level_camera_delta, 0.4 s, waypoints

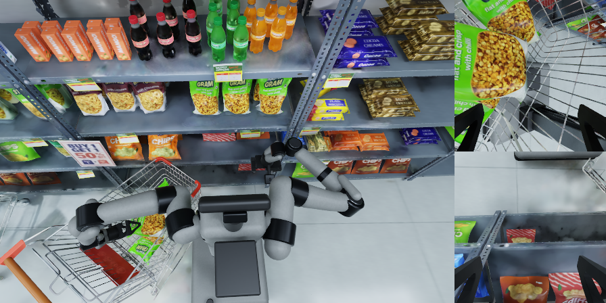R 184 1059 500, -3 100 -1, -100 -3 -4, 89. L -442 1209 268, 60 67 44, 73 -69 5, 90. Camera 1043, 1 87 49, 100 -1 0

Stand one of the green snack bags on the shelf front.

L485534479482454486499
